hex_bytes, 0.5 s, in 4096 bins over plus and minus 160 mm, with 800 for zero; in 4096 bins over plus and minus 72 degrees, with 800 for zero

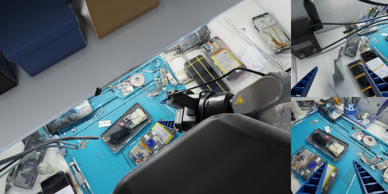R 52 726 197, -74 66 15, 19 0 98, 57. L -402 638 -136, -15 56 81, 98 1 17, 101. Camera 793, 0 95 32, 100 0 0

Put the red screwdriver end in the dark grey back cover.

7DB80D7C680880B7FF672800800800800800800000
